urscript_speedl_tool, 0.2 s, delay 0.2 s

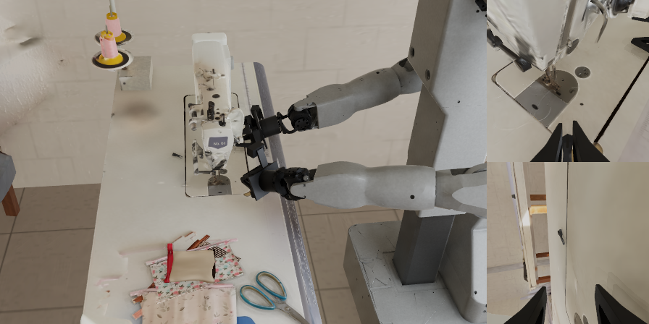R -31 1090 1458, -95 29 -12, 28 96 4, 41. L 5 1072 1250, -62 47 63, 71 2 70, 9. Base. Camera 1129, 0 63 78, 100 0 0

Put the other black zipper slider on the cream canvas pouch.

speedl(in_tool([-0.007, -0.028, 0.106, 0.00, 0.00, 0.00]), a=5) # right
rq_move(135) # right
speedl(in_tool([-0.043, -0.131, -0.038, 0.29, -0.05, -0.16]), a=5) # left
rq_move(255) # left
set_base([0.000, 0.000, 0.00])
